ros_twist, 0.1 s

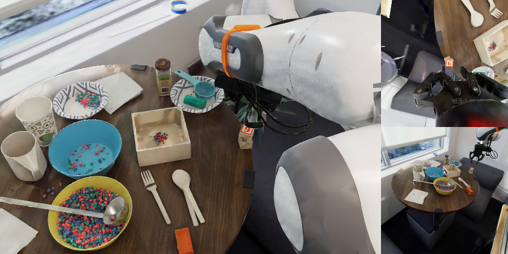R 547 -318 125, 3 -1 -100, 88 47 2, 52. Camera 130 184 787, 53 -41 -74, -63 -78 -2

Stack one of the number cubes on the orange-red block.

twist: {linear: {x: -0.003, y: 0.005, z: 0.003}, angular: {x: 0.02, y: 0.02, z: -0.01}}
gripper: {position: 0.052}
